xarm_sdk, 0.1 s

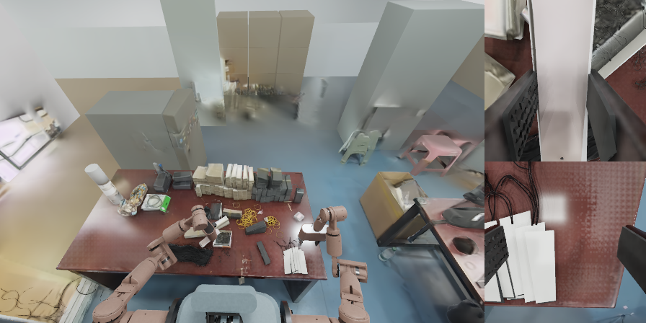R 424 -405 85, 0 2 -100, 0 -100 -2, 82. L 456 171 79, 3 -6 -100, -72 -69 1, 32. Camera -55 -57 1249, 70 3 -71, 3 -100 -2
right.set_servo_cartesian([424.3, -405.2, 85.5, -179.0, 0.2, 0.0])
right.set_gripper_position(846)
left.set_servo_cartesian([455.9, 171.0, 78.7, 179.2, -3.7, -46.1])
left.set_gripper_position(334)

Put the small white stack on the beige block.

right.set_servo_cartesian([424.4, -405.2, 85.6, -179.0, 0.2, -0.1])
left.set_servo_cartesian([479.1, 214.0, 79.4, 179.8, -3.6, -56.6])
left.set_gripper_position(0)
